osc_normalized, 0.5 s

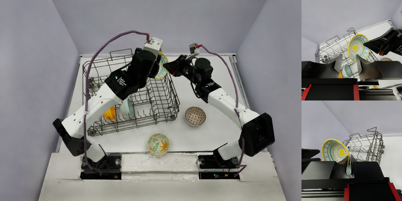R 394 -30 328, 75 66 -2, 51 -60 -62, 5. L 339 61 398, 92 -19 -33, -25 -95 -17, 47. Camera -172 46 966, 50 0 -87, -1 -100 0

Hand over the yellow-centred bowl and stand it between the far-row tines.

[-0.001, 0.000, -0.009, 0.000, 0.006, -0.004, 1.00, 0.108, -0.013, -0.106, -0.002, 0.006, -0.001, -0.14]
